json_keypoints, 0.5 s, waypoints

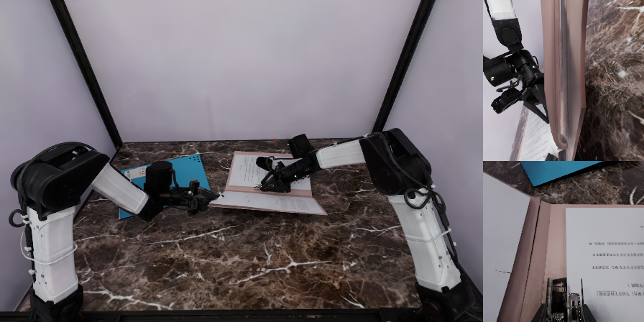R 439 -64 22, 9 79 -61, 99 -13 -2, 28. L 322 83 91, 11 -97 -20, -61 9 -78, 8. Camera -185 2 657, 77 1 -64, 0 -100 -2
{"right": {"points": [427.4, -158.9, 94.3, 414.8, -61.0, 21.9, 462.4, -67.2, 21.2]}, "left": {"points": [309.0, 199.9, 114.4, 313.3, 84.3, 79.8, 330.7, 81.7, 101.9]}}

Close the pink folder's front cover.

{"right": {"points": [427.7, -158.2, 96.1, 422.0, -60.3, 24.7, 457.5, -65.0, 24.4]}, "left": {"points": [309.5, 200.0, 114.0, 317.2, 84.0, 82.4, 329.6, 82.3, 98.0]}}
